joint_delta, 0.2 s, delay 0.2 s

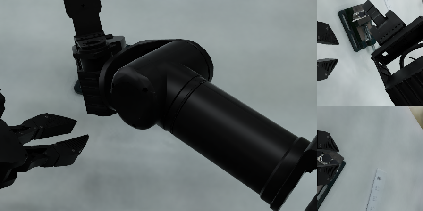R joints -69 -3 77 -60 -91 30 -41, 645 127 86, 66 26 -70, 36 -93 0, 26. L joints -65 76 -85 -125 76 25 8, 455 130 105, 54 -54 -64, -71 -71 0, 29. Camera 165 -36 772, 47 5 -88, 10 -99 0

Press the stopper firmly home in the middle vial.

R494499496495495509491479 L500500500500500500500501
